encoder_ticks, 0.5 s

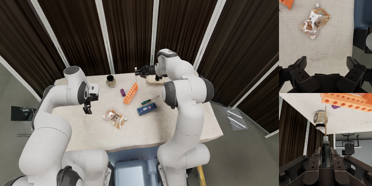R joints -2 23 2 -111 81 117 6, 649 -64 243, 22 89 -40, -97 24 0, 17. L joints 0 -41 0 -153 -1 112 45, 328 248 311, -2 -1 -100, -100 0 2, 85. Camera -172 -26 1158, 57 -3 -82, -7 -100 -1
2026,2307,2069,782,2966,3376,2117,17,2050,1586,2047,305,2041,3320,2561,85

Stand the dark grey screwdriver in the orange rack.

2027,2299,2070,769,2967,3380,2115,0,2050,1586,2047,305,2041,3320,2561,85
